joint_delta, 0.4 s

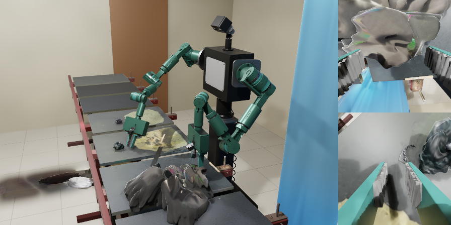R joints -36 91 44 -43 30 56 7, 584 -11 29, 41 30 -86, 63 -77 3, 24. L joints 50 71 -83 -109 -36 143 -37, 358 462 127, 0 -1 -100, -4 -100 1, 80. Camera 949 1673 863, -32 -88 -34, -94 35 0

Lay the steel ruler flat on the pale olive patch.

R496494491472496517519499
